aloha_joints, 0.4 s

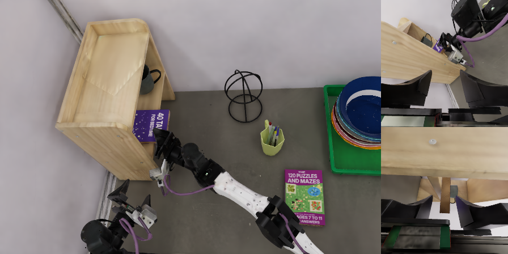R joints 54 152 135 15 -13 -91, 446 305 227, 39 92 -3, 2 3 100, 64. L joints 31 27 44 -32 50 57, 228 315 306, 93 -33 -17, -35 -63 -69, 76. Camera 2 -14 1154, 45 19 -87, 9 -98 -17
[0.538, 0.473, 0.768, -0.558, 0.879, 0.990, 0.89, 0.936, 2.656, 2.360, 0.268, -0.228, -1.596, 0.75]

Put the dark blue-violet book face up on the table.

[0.538, 0.473, 0.768, -0.558, 0.878, 0.990, 0.88, 0.935, 2.652, 2.364, 0.260, -0.222, -1.596, 0.27]
